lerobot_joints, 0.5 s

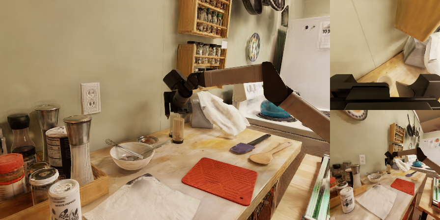R joints 17 146 136 -37 44 36, 614 86 94, 67 -51 -53, -60 -80 0, 67. Camera 59 759 336, 66 -71 -23, -73 -68 3
{"j1.pos": 17.1, "j2.pos": 146.4, "j3.pos": 136.3, "j4.pos": -37.1, "j5.pos": 43.5, "j6.pos": 36.2, "grip.pos": 90}

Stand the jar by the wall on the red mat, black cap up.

{"j1.pos": 16.5, "j2.pos": 146.7, "j3.pos": 136.0, "j4.pos": -34.7, "j5.pos": 41.8, "j6.pos": 34.4, "grip.pos": 90}
